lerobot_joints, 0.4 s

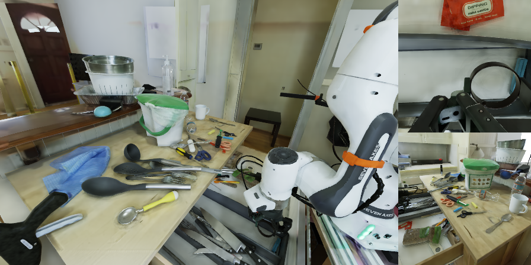R joints 36 12 -14 -160 -3 165 -48, 312 112 -127, -10 -10 -99, -95 31 6, 60. Camera 473 542 440, 22 -87 -44, -96 -27 5
{"j1.pos": 36.1, "j2.pos": 11.7, "j3.pos": -14.2, "j4.pos": -160.5, "j5.pos": -2.6, "j6.pos": 164.6, "j7.pos": -48.0, "grip.pos": 68}

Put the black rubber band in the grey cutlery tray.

{"j1.pos": 32.7, "j2.pos": 18.3, "j3.pos": -10.1, "j4.pos": -159.0, "j5.pos": 0.8, "j6.pos": 171.1, "j7.pos": -51.7, "grip.pos": 22}
